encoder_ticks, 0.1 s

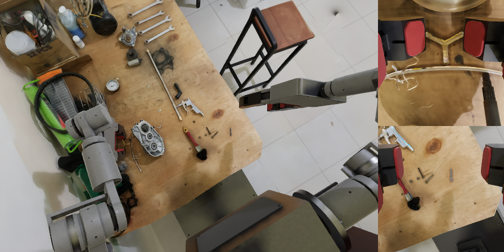R joints 63 50 130 113 128 -57 -100, 362 -307 257, 27 21 -94, -48 -82 -32, 106. L joints -28 112 111 -44 151 77 -66, 534 273 8, 0 0 -100, 87 -49 0, 28. Camera 292 40 1056, 15 -9 -98, -49 -87 1
2768,2617,3530,3331,3501,1405,907,106,1733,3319,3306,1545,3770,2923,1300,28

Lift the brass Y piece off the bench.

2674,2666,3536,3321,3512,1534,863,106,1733,3319,3306,1545,3770,2923,1300,19
